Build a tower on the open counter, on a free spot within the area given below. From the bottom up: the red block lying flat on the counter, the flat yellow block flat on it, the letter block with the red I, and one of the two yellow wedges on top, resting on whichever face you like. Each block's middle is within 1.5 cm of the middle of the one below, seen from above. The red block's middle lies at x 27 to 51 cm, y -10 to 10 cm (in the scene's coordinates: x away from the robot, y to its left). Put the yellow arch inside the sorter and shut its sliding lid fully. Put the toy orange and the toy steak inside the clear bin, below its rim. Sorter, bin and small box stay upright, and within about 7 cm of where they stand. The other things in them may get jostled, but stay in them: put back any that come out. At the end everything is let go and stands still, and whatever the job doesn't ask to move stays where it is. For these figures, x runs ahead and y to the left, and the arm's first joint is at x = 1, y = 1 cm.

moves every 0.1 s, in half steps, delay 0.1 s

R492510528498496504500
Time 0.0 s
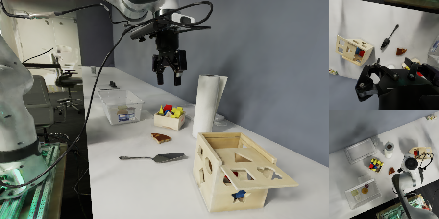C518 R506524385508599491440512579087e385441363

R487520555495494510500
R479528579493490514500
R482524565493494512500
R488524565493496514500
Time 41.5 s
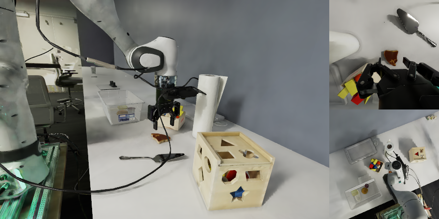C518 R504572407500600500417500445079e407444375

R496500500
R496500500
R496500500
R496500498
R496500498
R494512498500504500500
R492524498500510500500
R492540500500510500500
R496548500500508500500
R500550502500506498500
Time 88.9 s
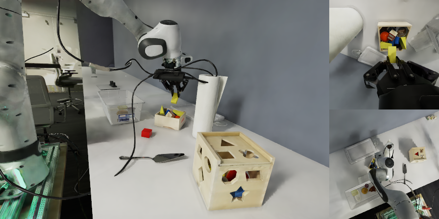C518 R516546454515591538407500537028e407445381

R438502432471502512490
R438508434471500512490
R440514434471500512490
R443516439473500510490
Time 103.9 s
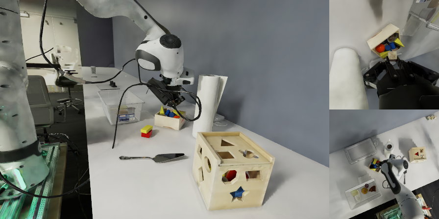C518 R516554446512576564438456565030e409445378

hold
R502502504
R502502504
R502500504
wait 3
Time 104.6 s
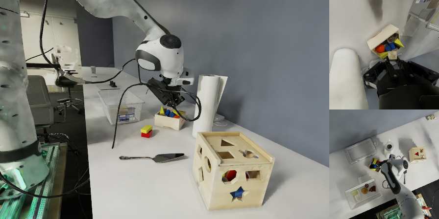C518 R516554446512576564438456565030e409445378

R504500500
R504500500
R486502497486492505490
R466504494471486508490
R450504493461480512490
R442500491457478514490
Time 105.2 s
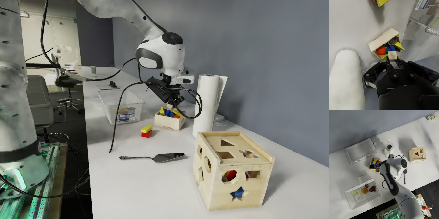C518 R513556445506584554435462566030e409445379

R439496484457478514490
R437494476457478514490
R440494470457478514490
R440494466457478516490
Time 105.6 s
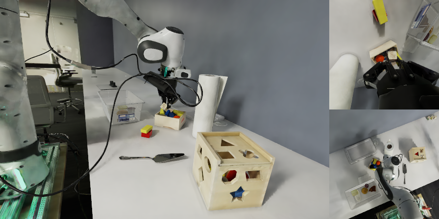C518 R504557442494595532429473565030e408445379

R442496465455478515490
R446498463455478515490
R452500463455478513490
R456506463455478513490
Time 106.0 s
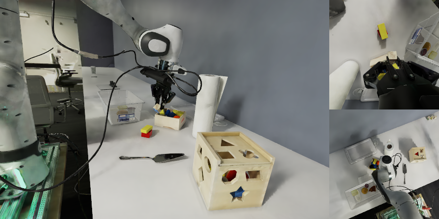C518 R496558436485598510424482562030e408445380

R462510462453476515490
R464514460453476515490
R470516458453476515490
R474518458453476515490
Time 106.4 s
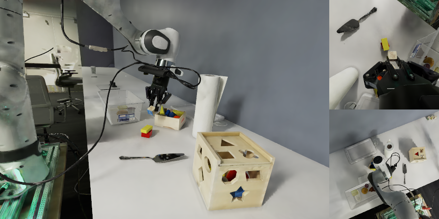C518 R489559428478596481417492555030e410447384

R478520457453476515490
R480522459453476515490
R486526463455478515490
R490528471459480514490
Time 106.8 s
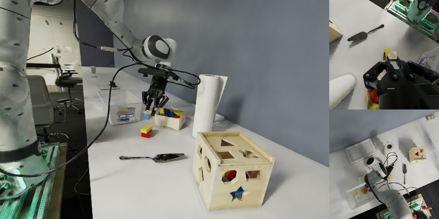C518 R486562420475587458412498547030e414450390

R493526482467484512490
R496524492477488509490
R498520500488492507490
R498518504492496506490
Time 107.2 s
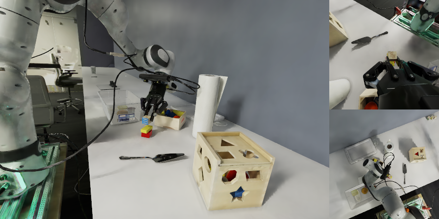C518 R486568416476578442408501539030e418454396

R496514504494496504490
R494514504496496504490
R494516506496496504490
R494514508
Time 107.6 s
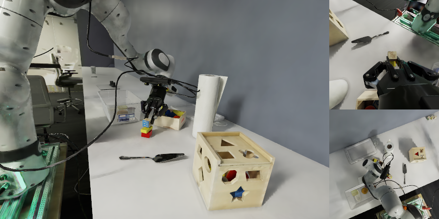C518 R486570416476576440408501538030e419455398

R494508508
R494504508
R496502508
R496500508
